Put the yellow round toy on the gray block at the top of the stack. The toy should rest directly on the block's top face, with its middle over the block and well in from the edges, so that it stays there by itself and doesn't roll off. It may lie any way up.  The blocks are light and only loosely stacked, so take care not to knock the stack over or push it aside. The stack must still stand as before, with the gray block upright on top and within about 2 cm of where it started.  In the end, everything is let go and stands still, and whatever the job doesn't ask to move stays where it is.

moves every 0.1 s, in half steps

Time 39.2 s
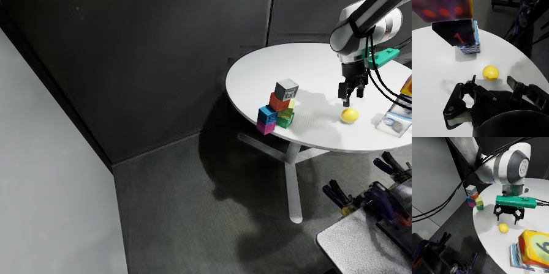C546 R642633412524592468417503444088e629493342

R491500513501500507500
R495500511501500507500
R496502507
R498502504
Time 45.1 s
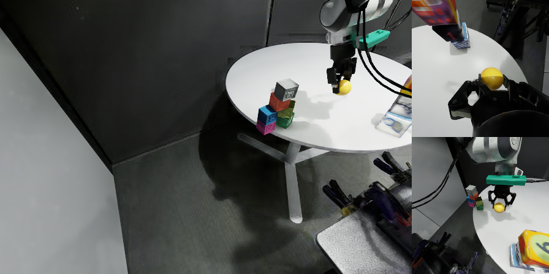C546 R623615414520593468417499444061e626486337

R377376494
R371386493
R365394492
R359404491
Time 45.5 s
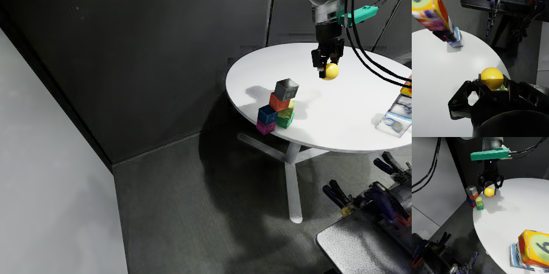C546 R603597413521593469417500444061e621481331

R353412493
R346424494
R341436496
R350458500
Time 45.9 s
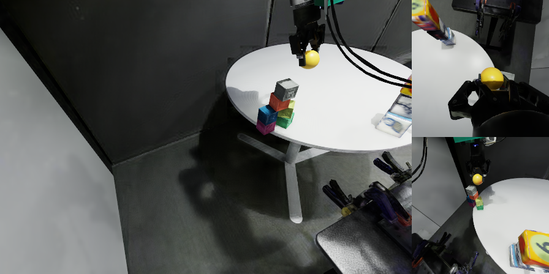C546 R581584410521593469417500444061e616481329

R360480507
R388502513
R411516516
R444520517
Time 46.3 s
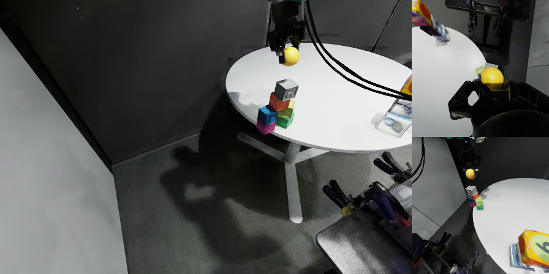C546 R566581410521593469417500444061e610486330

R468516515
R480510512
R485506508
R486504506
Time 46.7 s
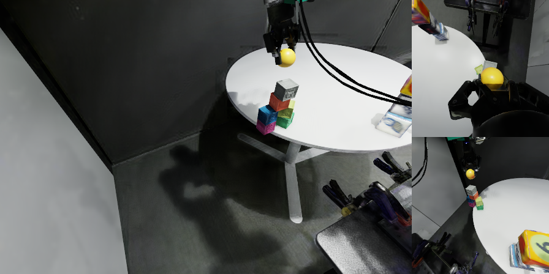C546 R564582411521593469417500444061e609489332

R487506504
R488506505
R492506503
R495504502
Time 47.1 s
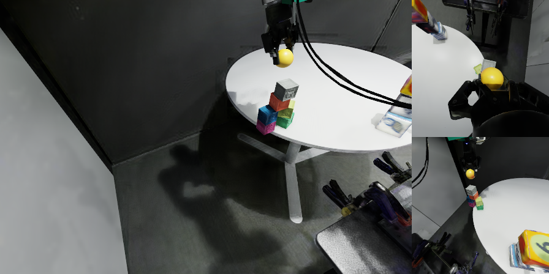C546 R563583412521593468417499444061e608491333

hold
hold
hold
R504498500
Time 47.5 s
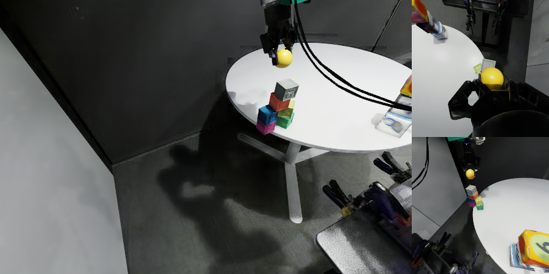C546 R562583412521592468417500444061e607492333

R504498500
hold
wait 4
R508504484
R516508472
